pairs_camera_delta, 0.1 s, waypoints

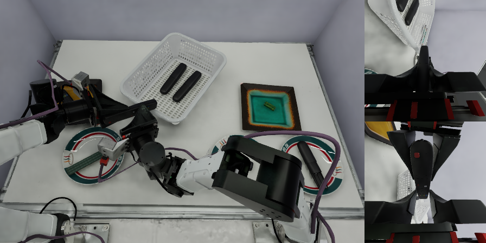R -124 -25 648, -50 -76 41, 21 -57 -79, 35. L -175 -32 638, 83 -27 49, 27 -57 -77, 34. Camera 707, 1 -47 -88

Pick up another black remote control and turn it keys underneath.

R: position x=+10 y=+17 z=-15 rotation rx=+0.6 ry=-1.1 rz=+0.4 grip=+21 | L: position x=+47 y=-18 z=-47 rotation rx=+12.3 ry=+5.2 rz=+8.4 grip=-34
